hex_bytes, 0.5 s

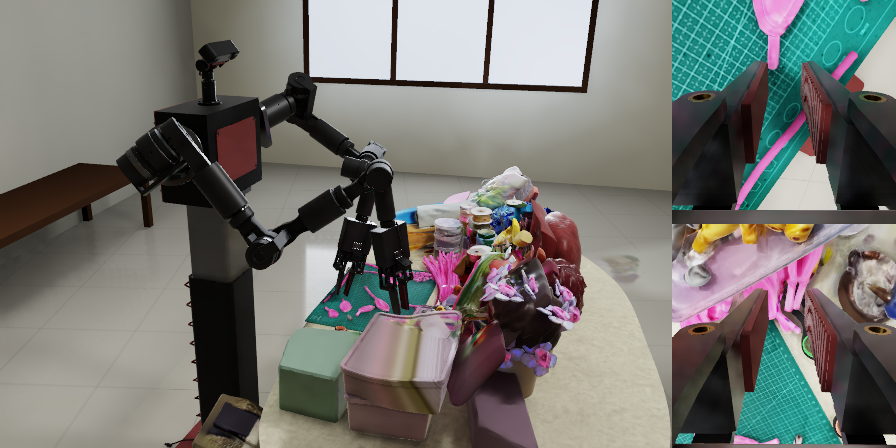R 166 774 1509, 17 98 -6, -75 9 -66, 23. L 19 856 1774, -25 96 -14, -93 -28 -25, 20. Camera 888, 0 34 94, 100 0 0

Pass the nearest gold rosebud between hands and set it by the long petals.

86281181A73F6F89C2B768168407567FD7DB7FCA07
